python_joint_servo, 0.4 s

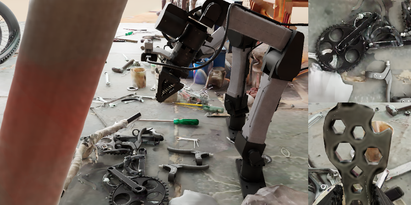R joints -52 89 51 16 -17 -6, 323 -506 201, 77 -53 -36, -57 -82 -1, 28. L joints 13 77 99 -84 5 10, 275 218 314, 47 2 -88, 2 -100 -1, 94. Camera 206 1013 612, 10 -92 -38, -99 -11 0
right.servo_j([-0.904, 1.545, 0.890, 0.279, -0.295, -0.107])
right.gripper.move(0.028)
left.servo_j([0.218, 1.344, 1.721, -1.465, 0.091, 0.180])
left.gripper.move(0.094)

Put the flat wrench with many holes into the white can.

right.servo_j([-0.903, 1.547, 0.890, 0.276, -0.295, -0.105])
right.gripper.move(0.042)
